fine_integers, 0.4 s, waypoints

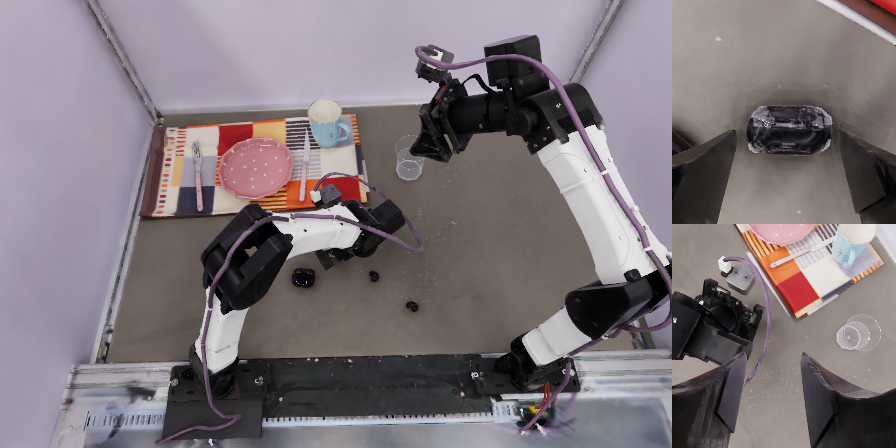R 326 -97 356, 41 73 -54, 87 -50 -2, 47. L 297 59 26, 55 37 -75, 55 -84 -1, 87. Camera -179 29 951, 50 3 -87, -1 -100 -5
32568,-9658,35559,-20812,-11920,-11191,4670,29721,5938,2585,-26436,-7797,-9991,8707

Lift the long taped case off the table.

32567,-9658,35551,-20832,-11915,-11168,4756,29743,5886,2422,-26487,-7797,-9884,8756
